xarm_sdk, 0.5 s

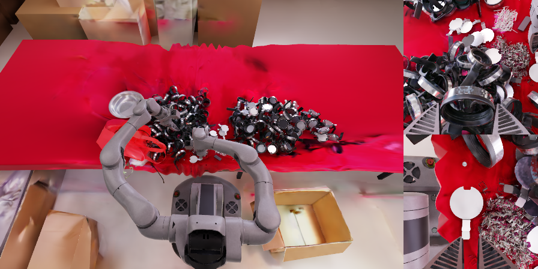R 538 50 57, 10 -1 -99, 99 1 10, 19. L 676 203 225, 28 -36 -89, -95 1 -31, 72. Camera -147 3 1425, 53 3 -85, 5 -100 0
right.set_servo_cartesian([538.5, 49.5, 57.0, 174.2, 0.6, 90.7])
right.set_gripper_position(137)
left.set_servo_cartesian([675.6, 202.9, 224.7, -161.0, -20.1, -97.2])
left.set_gripper_position(509)

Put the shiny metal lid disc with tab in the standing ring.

right.set_servo_cartesian([535.0, 55.2, 55.8, 174.5, 0.3, 88.7])
right.set_gripper_position(149)
left.set_servo_cartesian([675.8, 203.0, 224.7, -160.9, -20.2, -97.1])
left.set_gripper_position(446)
